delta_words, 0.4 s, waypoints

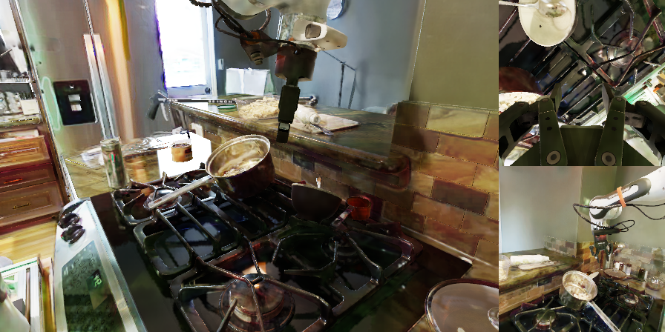R 63 153 561, -17 97 -18, -12 -20 -97, 54. Camera 387, -1 35 93, 100 2 0

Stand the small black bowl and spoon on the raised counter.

R right 68 down 63 near 5 tipnear 5 cw 21 tipright 5 close 1
